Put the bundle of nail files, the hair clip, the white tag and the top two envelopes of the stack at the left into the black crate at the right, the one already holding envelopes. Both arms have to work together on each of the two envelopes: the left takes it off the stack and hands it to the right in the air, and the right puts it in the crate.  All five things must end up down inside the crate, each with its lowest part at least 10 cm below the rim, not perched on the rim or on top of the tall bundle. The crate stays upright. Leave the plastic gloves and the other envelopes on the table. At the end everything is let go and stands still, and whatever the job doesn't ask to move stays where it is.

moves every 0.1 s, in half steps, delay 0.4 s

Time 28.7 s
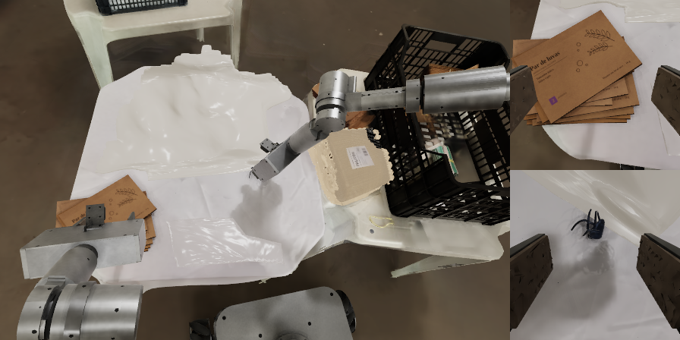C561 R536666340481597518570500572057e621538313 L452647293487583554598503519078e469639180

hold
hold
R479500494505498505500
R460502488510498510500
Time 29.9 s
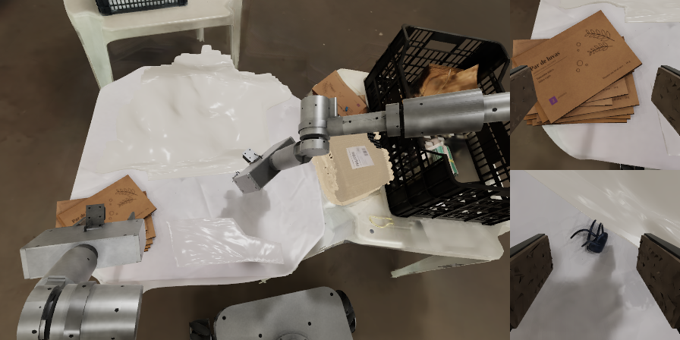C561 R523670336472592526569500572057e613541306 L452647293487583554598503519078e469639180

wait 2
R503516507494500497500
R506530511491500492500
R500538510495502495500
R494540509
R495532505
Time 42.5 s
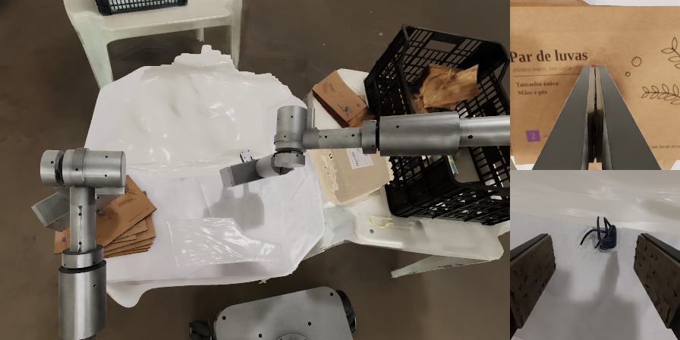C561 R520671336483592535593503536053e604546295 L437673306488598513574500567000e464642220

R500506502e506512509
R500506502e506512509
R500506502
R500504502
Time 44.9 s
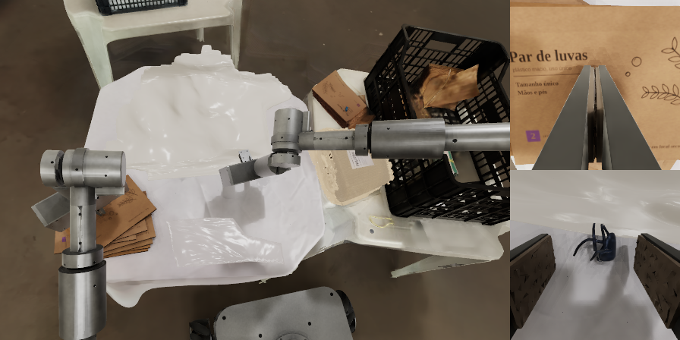C561 R520676338483592535593503536053e605553298 L437673306488598513574500567000e464642220

R500504502
hold
R500504500
R500506500e507512507
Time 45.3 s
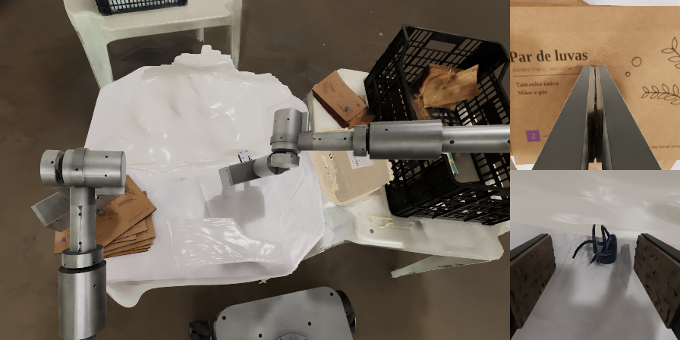C561 R520677339483592535593503536053e605554298 L437673306488598513574500567000e464642220

R500506500e507510507
R502506500
R500506500
R500504500
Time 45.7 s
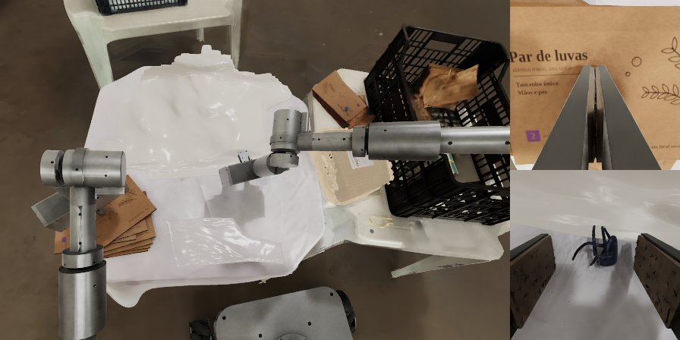C561 R520677339483592535593503536053e605555298 L437673306488598513574500567000e464642220

R500504500
R500506500
R500506498
hold
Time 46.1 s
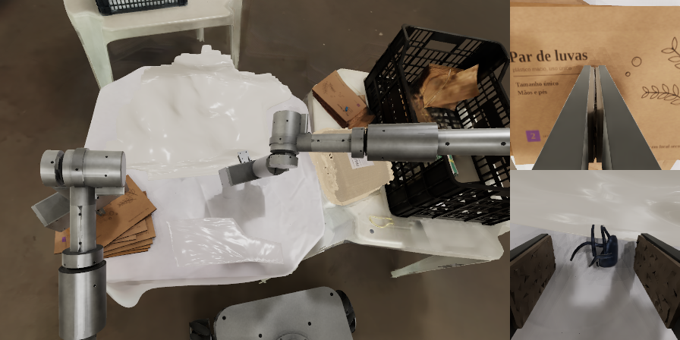C561 R520678339483592535593503536053e606557299 L437673306488598513574500567000e464642220

R500504500
R500506500
R500506500
R500504500
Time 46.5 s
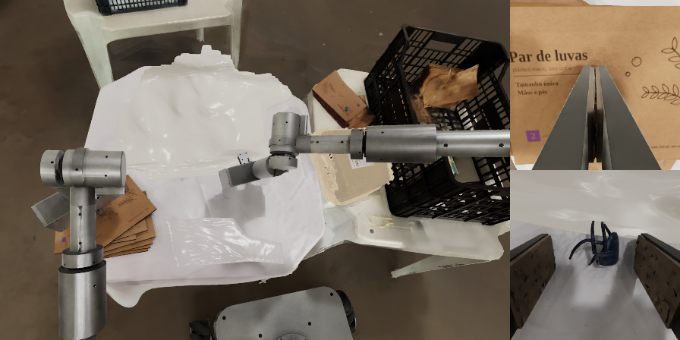C561 R520679339484592535593503536053e606557298 L437673306488598513574500567000e464642220

R500500500
hold
hold
hold
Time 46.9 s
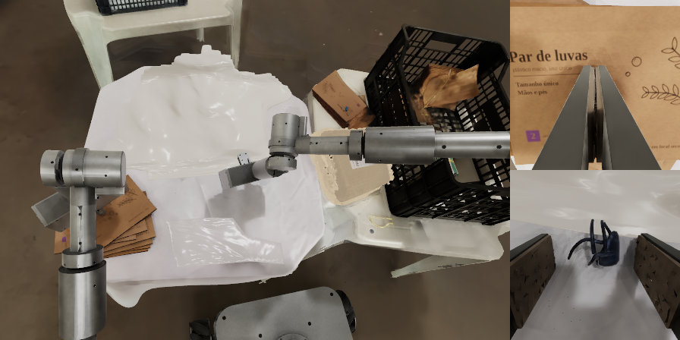C561 R520680339484592535593503536053e606558298 L437673306488598513574500567000e464642220

hold
R500498500
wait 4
R500500500500500500460
R500500500500500500460
R500500500500500500474
R500500500500500500477
R500500500500500500477
R500500500500500500477
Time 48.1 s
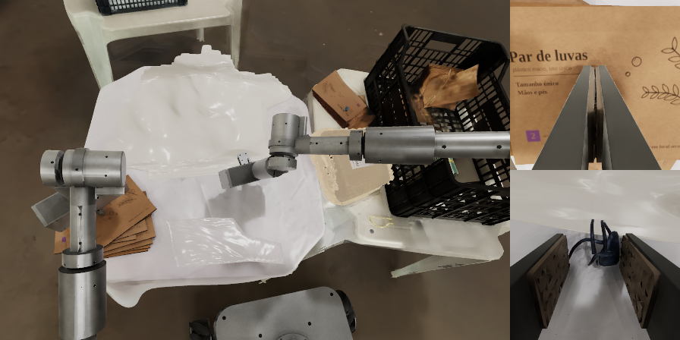C561 R520680339484592535593503536032e606558298 L437673306488598513574500567000e464642220

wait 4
R500496500
R500490500
R500480498
R501474496500500500479
R503468496500500500479
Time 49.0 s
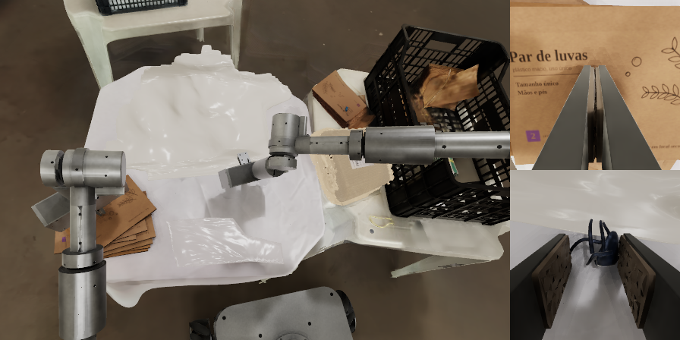C561 R520680339484592535593503536031e606558298 L437673306488598513574500567000e464642220

R503466494500500500479
R503478496
R500494500
hold
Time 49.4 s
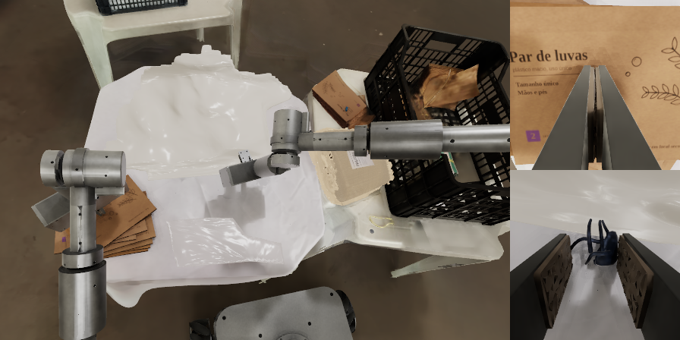C561 R520676339484592535593503536029e606555299 L437673306488598513574500567000e464642220

hold
hold
hold
R510482502
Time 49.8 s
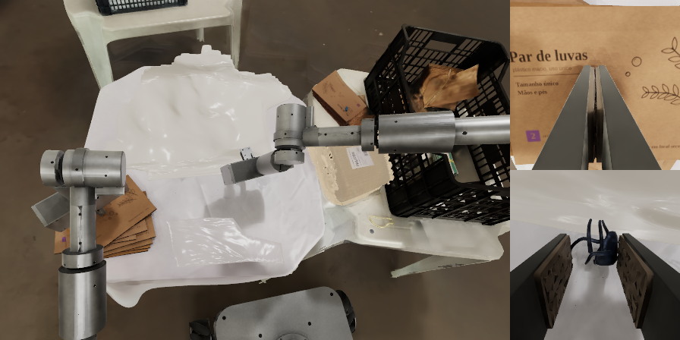C561 R521672338484592535593503536029e607549300 L437673306488598513574500567000e464642220

R520466504
R544450515498500500490
R567438521
R589430525496500497490
R602426530
R608426531496502499490
R612428530494502499490
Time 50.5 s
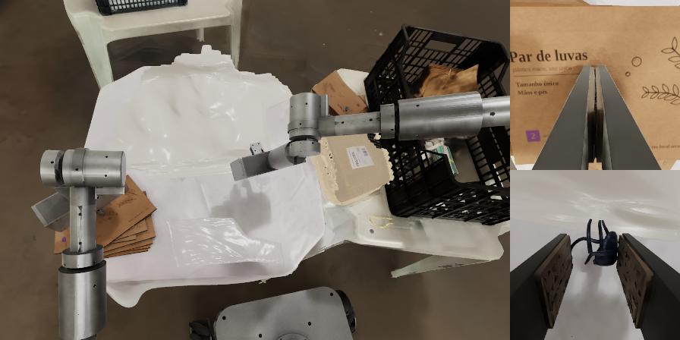C561 R526666338484593533593503537029e610541303 L437673306488598513574500567000e464642220

R612428532496500499490
R612430532496500497490
R612432530496500497490
R612432530496502499490
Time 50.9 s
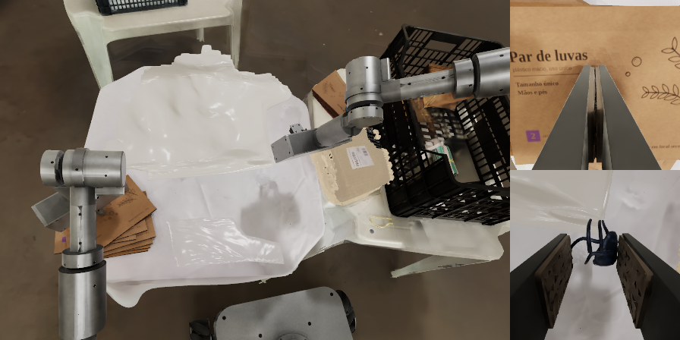C561 R550650344486594530593502536029e629519311 L437673306488598513574500567000e464642220

R612432530494502499490
R612434532
R616438531496502499490
R616440531494500497490
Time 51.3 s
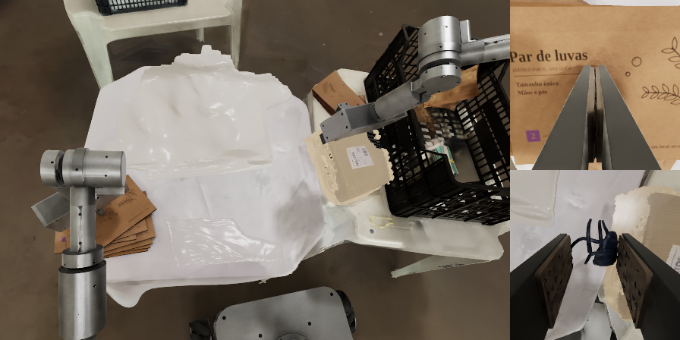C561 R575635350487595527593502537029e652504315 L437673306488598513574500567000e464642220

R618444531494502497490
R621448530496502499490
R621456530496502499490
R624460530494502499490
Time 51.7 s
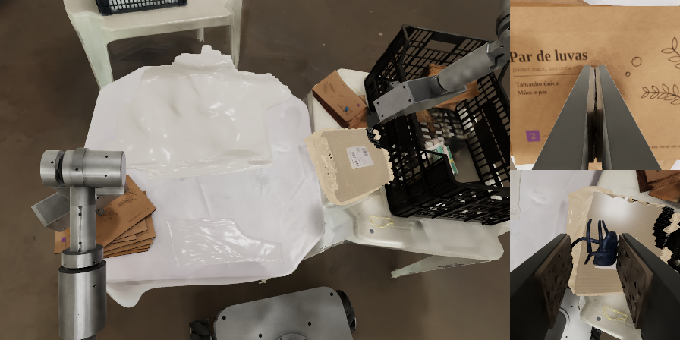C561 R596623356489596524593501537029e675497314 L437673306488598513574500567000e464642220

R626470531494502499490
R628480531496502499490
R627500529496500497490
R627516529494502497490e560516473
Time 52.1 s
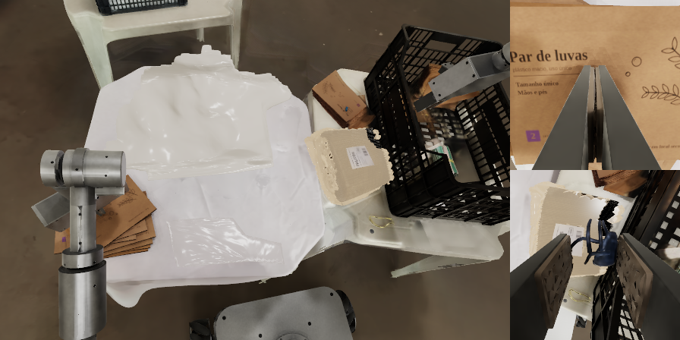C561 R626611363491598520593500538029e702495308 L437673306488598513574500567000e464642220

R611552526494502499490
R595584523
R565610511496502497490
R538626505
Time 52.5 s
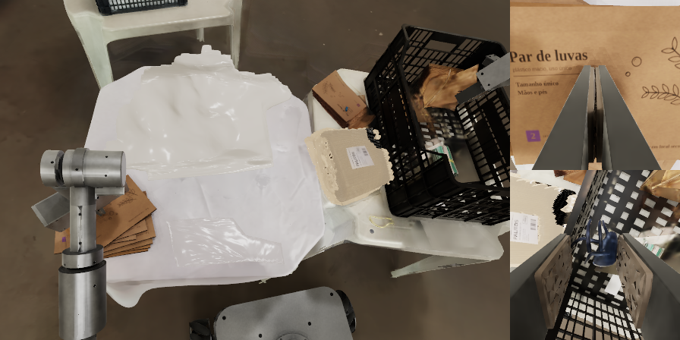C561 R653609369493598517592500539029e719498301 L437673306488598513574500567000e464642220

R516634499
R507634495496500499490
R505626495
R505620495
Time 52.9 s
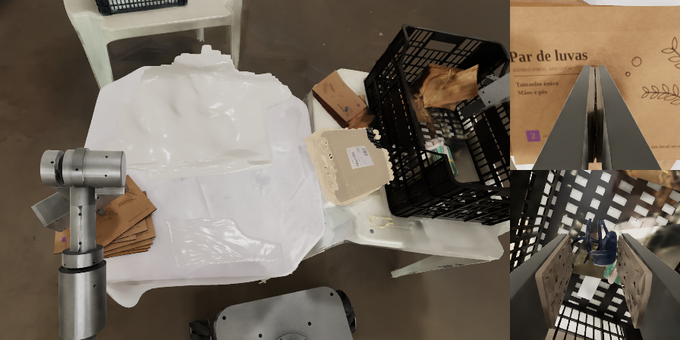C561 R671628373494599514593500538028e723504304 L437673306488598513574500567000e464642220

R501602494
R501588496
R500572498
R500558498498500500487
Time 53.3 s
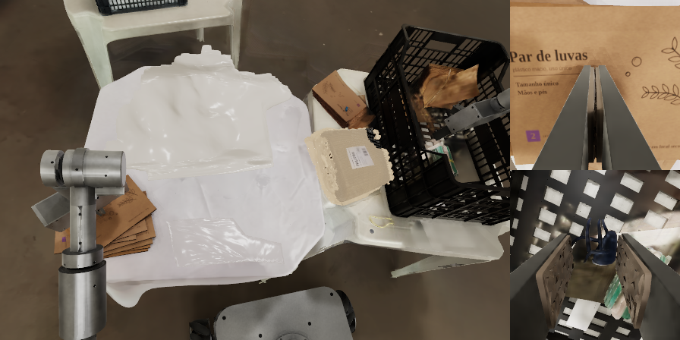C561 R672652373495599513593500538028e717512314 L437673306488598513574500567000e464642220

R500540498
R503528496
R500500500
R500500500
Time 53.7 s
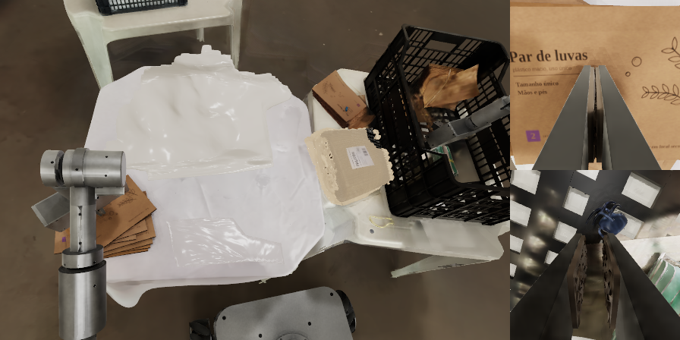C561 R672671372495599512593500538010e711522322 L437673306488598513574500567000e464642220

R500506502
hold
hold
hold
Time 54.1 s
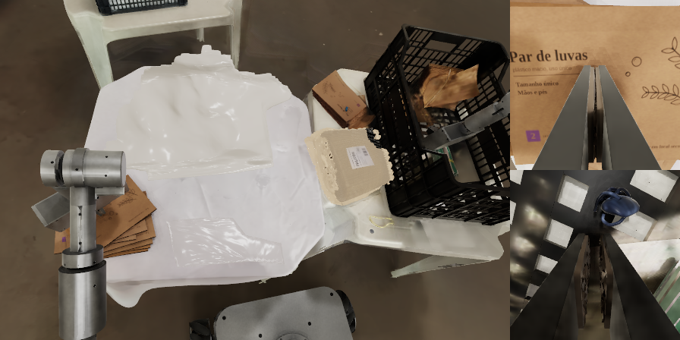C561 R672676373495599512593500538006e710526324 L437673306488598513574500567000e464642220

L500502500
L498504500
L500506500
hold
L500502500
L500504500
L500506500
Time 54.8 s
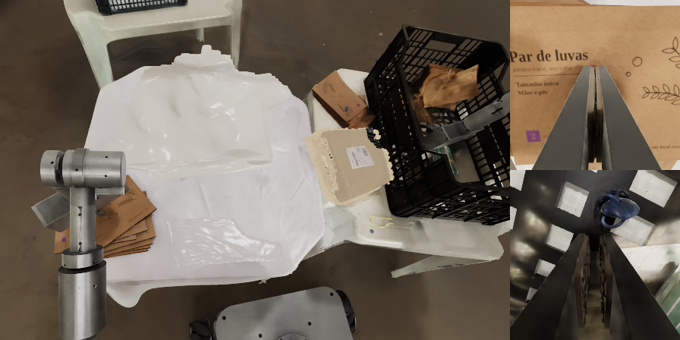C561 R672677373495599512593501538006e710527324 L437674306488598513574500567000e465642220

L500506500
L500504500
L500504500
hold
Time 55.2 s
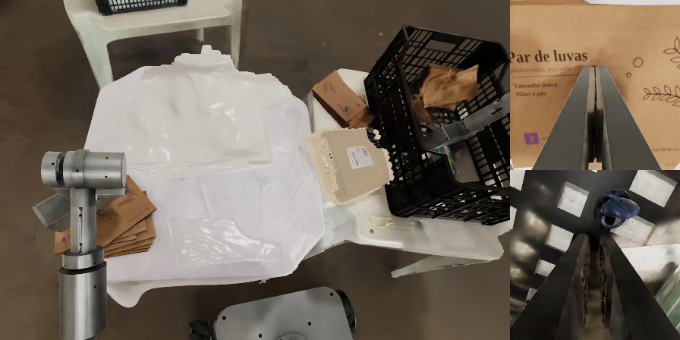C561 R672677373495599512593501538006e710527324 L437674306488598513574500567000e465642219

L500504500
L500504500
L500504500
L500504500
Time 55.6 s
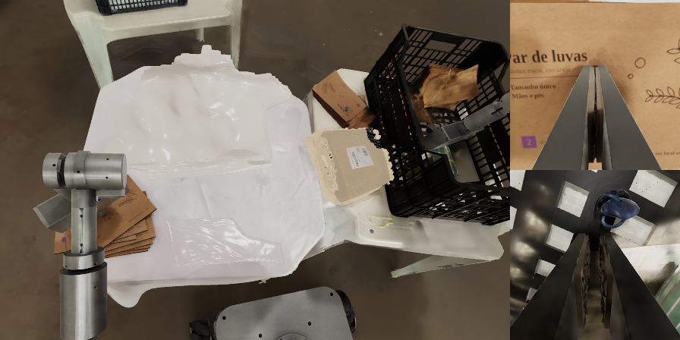C561 R672677373495599512593501538006e710527324 L437675306488598513574500567000e465642219

L500506500
L500506500
L500500500
L500500500
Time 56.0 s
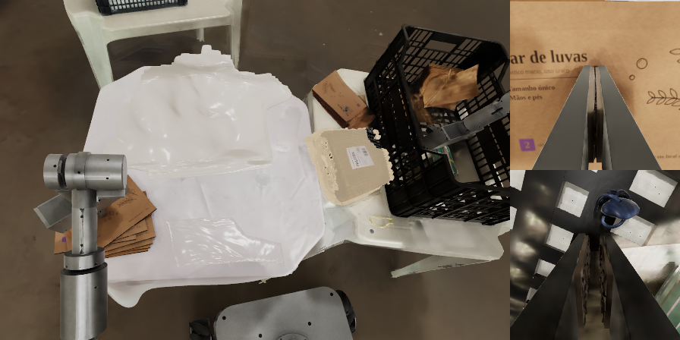C561 R672677373495599512593501538006e710527324 L436676306488598513574500567000e465642218

L500500500
L500496500
L500496500
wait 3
R500478500 L495488513
R500458500 L489478526
R500428500 L479484557
R498402498 L470494580
R489380494502506500505 L468494581
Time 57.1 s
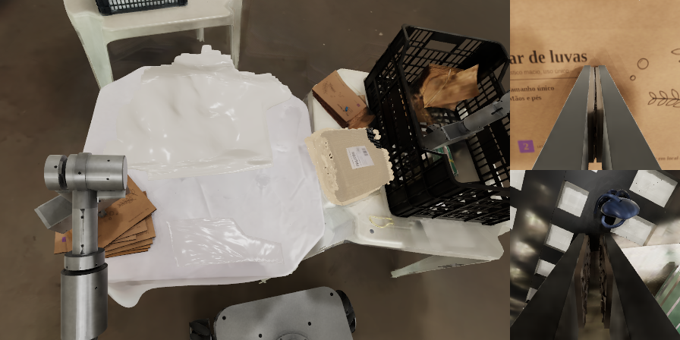C561 R672676372495599512593501538005e710525324 L436676307488598513574501567000e465642220

R481368492504512501505 L471494576
R467366490506516501510 L479508555
R460370484506520501509 L485520536
R451380480506522501514 L497514506
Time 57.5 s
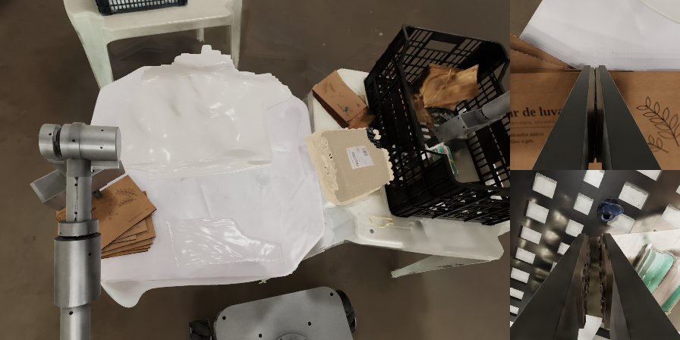C561 R672663372495599511593501538005e714517319 L432674317488599512574501567000e461640229

R447392478506524501512 L511502484
R447410478506522501513 L515500476
R449424480506522501510 L513504474
R461440482504520501509 L510502480
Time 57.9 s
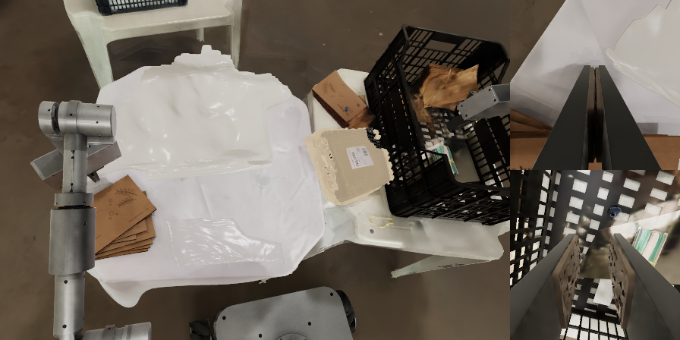C561 R666635369496599515597500525018e718502307 L427676329488598512574501567000e457636238

R466452485504514499507 L509500483
R475468491502510498500 L509500483
R485480495502506500500 L510502482
R494490497 L515502474
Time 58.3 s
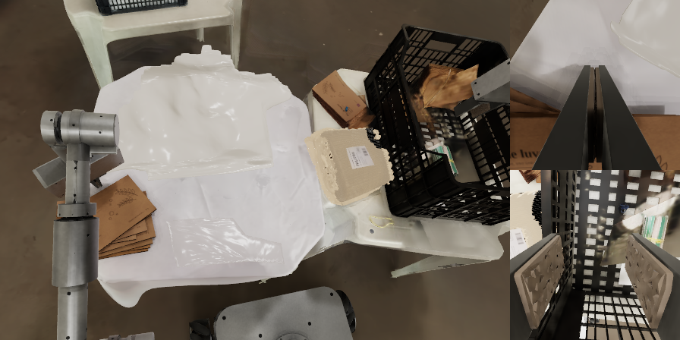C561 R655615364499598519600500506041e716494300 L430676325488598513574500567000e459637234

R498496500 L519502467
L518502469
L516500472
L509484483
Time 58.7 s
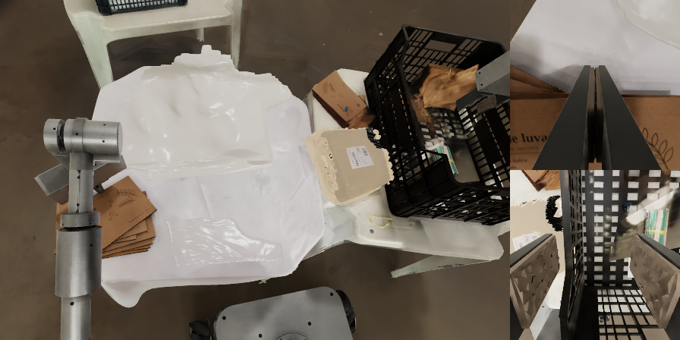C561 R650608361501598521600500497047e713490297 L432676321488598513574500567000e460639231

L503470494
L509460483
L519456467
L519466467
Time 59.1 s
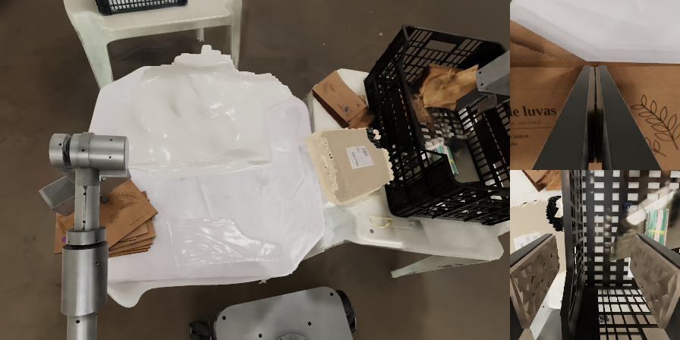C561 R650607361501598521600500497047e713490297 L436676314488598512574501567000e463641226

L518476469
L515484476
L509490485
L503494493
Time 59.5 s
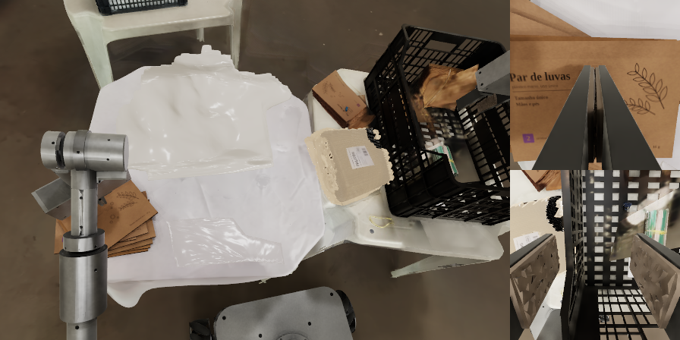C561 R650607361501598521600500497047e713490297 L438667310488598513574500567000e464641226

hold
hold
hold
L489508514
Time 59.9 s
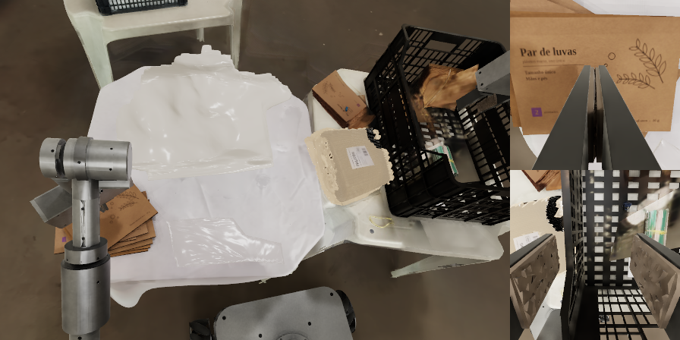C561 R650607361501598521600500497047e713490297 L441664306488598513574500567000e465642224

L476514528
L459524545
L446530559
L448530559
L452528556
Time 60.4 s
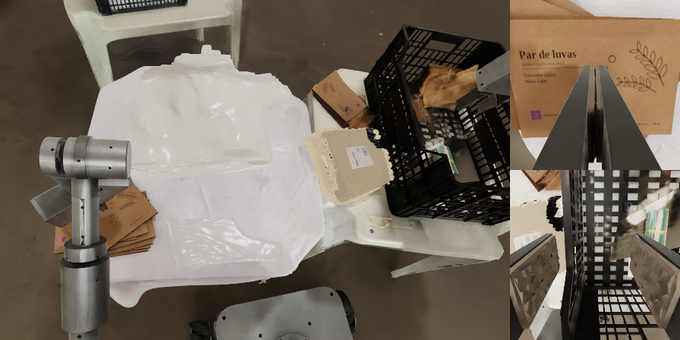C561 R650607361501598521600500497047e713490297 L439665307488598512574501567000e464641225

L463528542
L474528530
L495516507
L511504488
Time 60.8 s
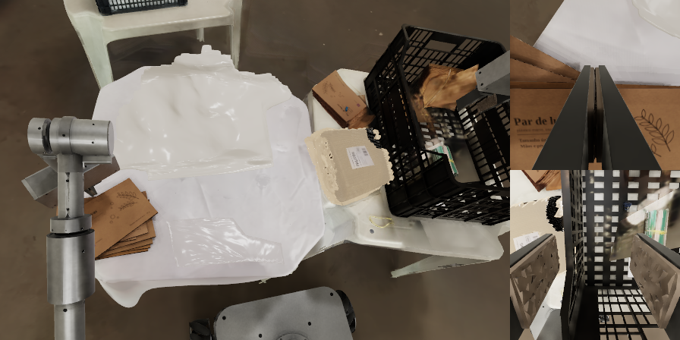C561 R650607361501598521600500497047e713490297 L430671317488598512574501567000e459639230

L516502481
L519502477
L516500481
L515502485
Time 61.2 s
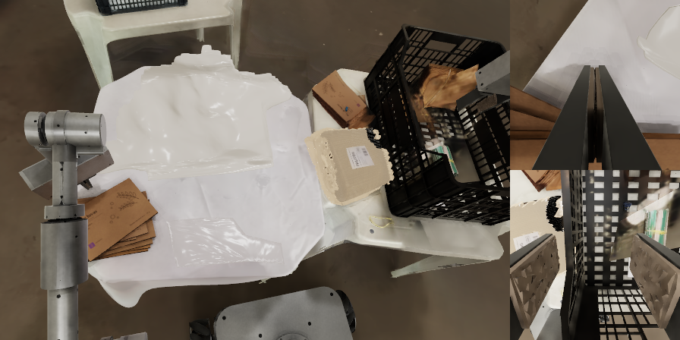C561 R650607361501598521600500497047e713490297 L424676323487598513574501567000e456637234

L513502486
L511500486
L518500479
L524502472
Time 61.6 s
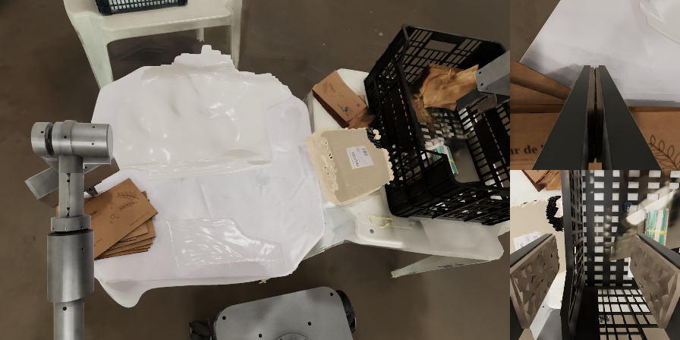C561 R650607361501598521600500497047e713490297 L429676319488598513574500567000e459639230

L523502474
L521502478
L513486486
L505468495
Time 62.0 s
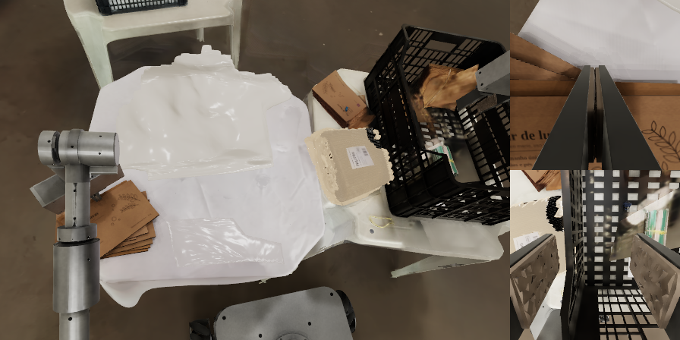C561 R650607361501598521600500497047e713490297 L432676315488598513574500567000e461640226

L513460484
L526456472
L528466473
L523476474
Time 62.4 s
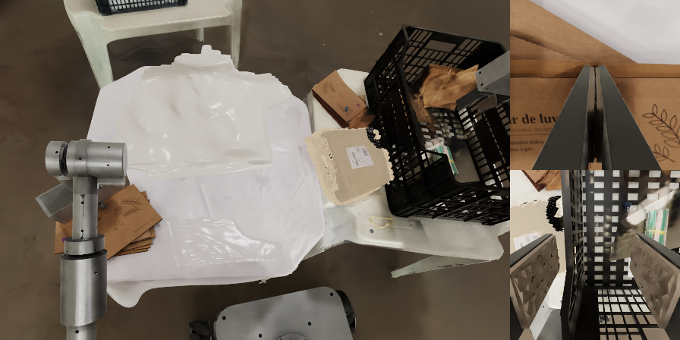C561 R650607361501598521600500497047e713490297 L436676311488599512574501567000e464641223

L516484481
L512488488
L505494493
hold
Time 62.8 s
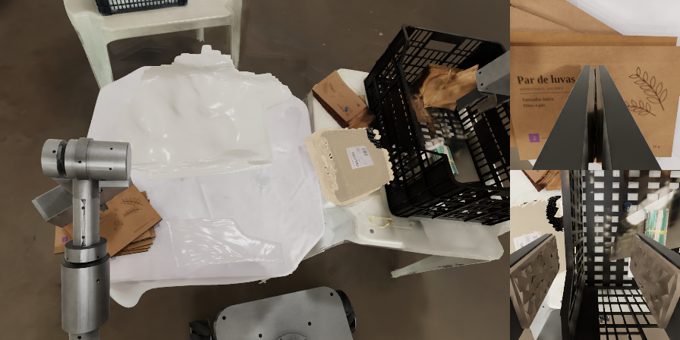C561 R650607361501598521600500497047e713490297 L440666306488598513574500567000e465642223

hold
hold
hold
L489508514
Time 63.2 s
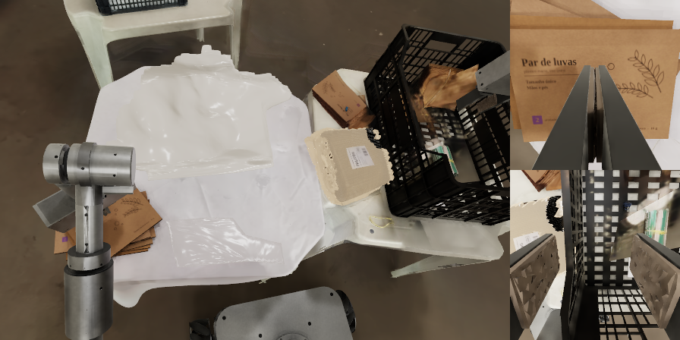C561 R650607361501598521600500497047e713490297 L442664304488598513574500567000e466642222

L477516526
L461526543
L450532558
L451532554502502500500
L456530548
L472528531
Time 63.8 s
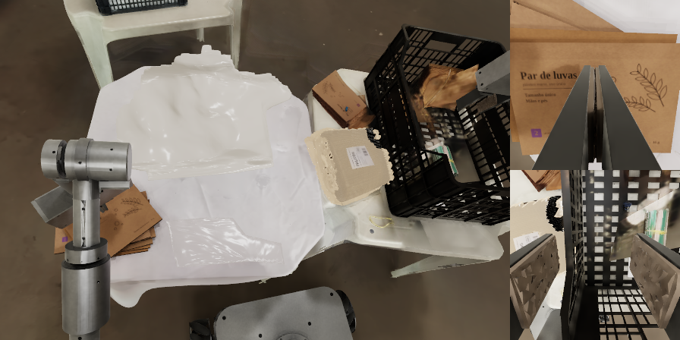C561 R650607361501598521600500497047e713490297 L439667307488598512574501567000e464641224

L484526517
L500514498
L513502484
L516502483
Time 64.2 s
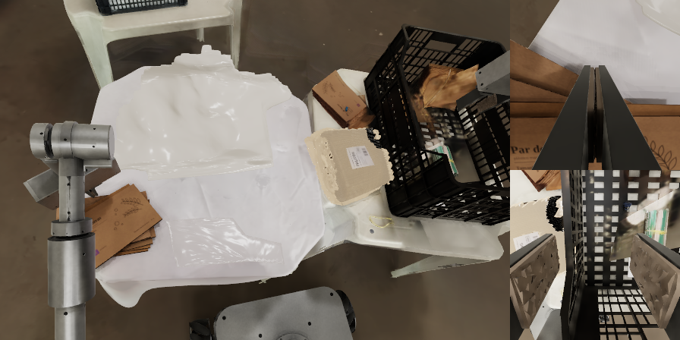C561 R650607361501598521600500497047e713490297 L429674318488598513574500567000e459639229

L516502483
L508500489
hold
hold
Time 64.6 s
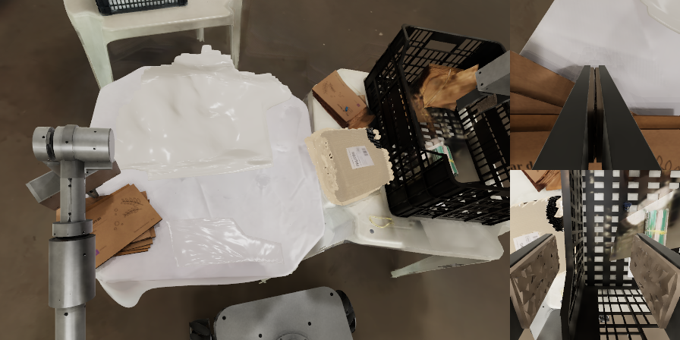C561 R650607361501598521600500497047e713490297 L429676318488598514575500566000e459639228

hold
L502500498
L505502495
L508502491
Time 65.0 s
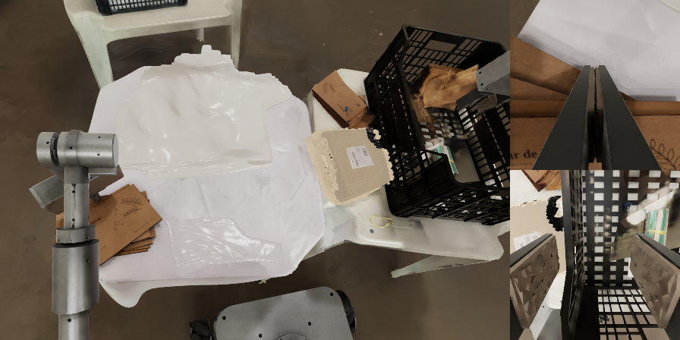C561 R650607361501598521600500497047e713490297 L431676316488598514575500566000e461640226

L508500491
L508500491
L508500491
L508502491
L508502491
L505500495
